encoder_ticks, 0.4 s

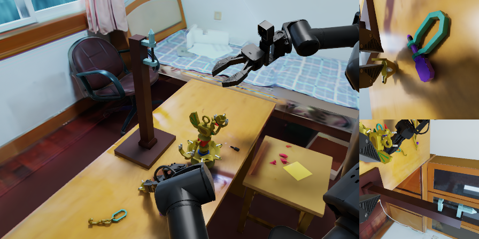R joints -78 -90 80 -124 -69 9 28, 484 -172 311, 49 79 -37, 87 -45 19, 58. L joints -43 54 -53 -111 -99 -41 -33, 542 159 46, 69 -32 -65, 42 91 0, 21. Camera 149 592 760, 43 -66 -61, -84 -55 0
1156,1020,2959,641,1264,2147,2364,58,1557,2657,1444,788,921,1581,1672,21

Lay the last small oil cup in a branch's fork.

1156,1020,2959,641,1264,2147,2364,58,1550,2635,1436,819,901,1583,1685,20
